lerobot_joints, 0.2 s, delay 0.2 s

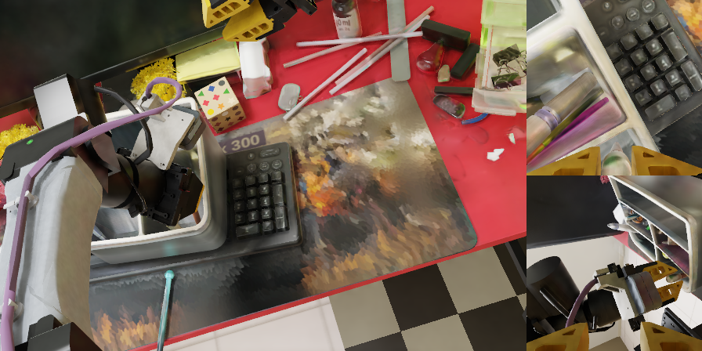R joints 29 117 120 -53 -54 48, 364 105 296, -7 89 -45, -1 -45 -89, 22. L joints 5 76 58 -55 17 42, 276 224 138, 30 -27 -91, -65 -76 1, 12. Camera -110 45 735, 53 11 -84, -21 -94 -26
{"right_j1.pos": 29.1, "right_j2.pos": 117.1, "right_j3.pos": 120.1, "right_j4.pos": -53.3, "right_j5.pos": -54.4, "right_j6.pos": 48.0, "right_grip.pos": 24, "left_j1.pos": 4.8, "left_j2.pos": 75.6, "left_j3.pos": 58.0, "left_j4.pos": -55.3, "left_j5.pos": 17.1, "left_j6.pos": 42.2, "left_grip.pos": 12}

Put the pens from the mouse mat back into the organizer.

{"right_j1.pos": 29.1, "right_j2.pos": 117.1, "right_j3.pos": 120.1, "right_j4.pos": -53.3, "right_j5.pos": -54.4, "right_j6.pos": 48.0, "right_grip.pos": 24, "left_j1.pos": 4.8, "left_j2.pos": 75.3, "left_j3.pos": 57.8, "left_j4.pos": -55.3, "left_j5.pos": 17.1, "left_j6.pos": 42.0, "left_grip.pos": 33}
